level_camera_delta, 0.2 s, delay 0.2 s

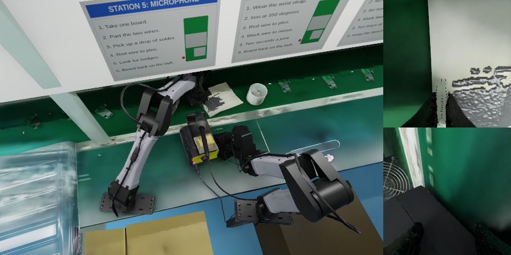R 90 795 364, -57 60 56, 19 76 -62, 45. L 52 831 583, 25 96 11, 86 -27 44, 9. Camera 824, 0 88 48, 100 0 0

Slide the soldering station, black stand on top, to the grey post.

R497500498500500500501 L498503499499500501491
